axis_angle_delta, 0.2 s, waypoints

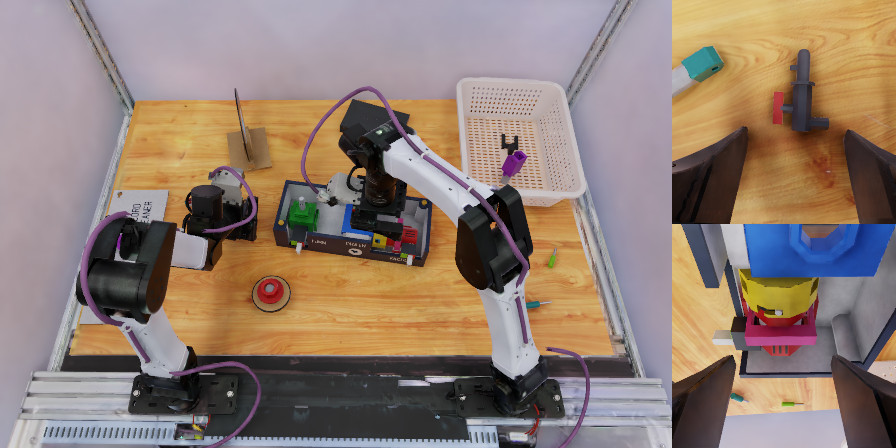R 335 -100 106, -1 -4 -100, 99 -15 0, 73. L 393 247 19, 80 -17 -57, -20 -98 1, 73. Camera -171 17 974, 50 1 -87, 1 -100 0

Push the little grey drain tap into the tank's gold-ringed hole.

right position: 0.0 0.0 0.0; gripper: 7.3
left position: 1.2 -0.5 0.5; rotation: -0.03 -0.91 -0.41 1.1; gripper: 7.4
